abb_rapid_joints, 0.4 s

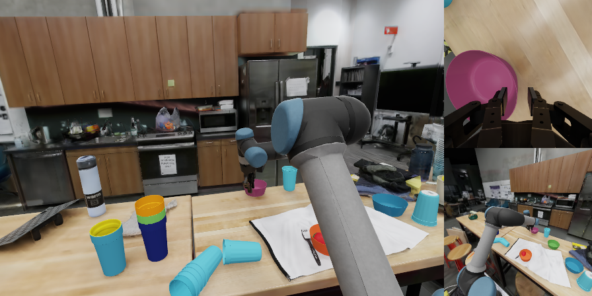R joints -183 -49 75 -127 -99 126, 782 61 58, 20 -16 -97, -74 62 -25, 28. Camera -152 428 540, 93 -24 -27, -26 -96 -6
MoveAbsJ [-182.6,-49.4,74.7,-127.1,-98.7,126.1], vmax, fine, tool0;
g_MoveTo 28.5;

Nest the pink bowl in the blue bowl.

MoveAbsJ [-182.6,-49.2,74.7,-127.5,-99.1,126.4], vmax, fine, tool0;
g_MoveTo 0.5;
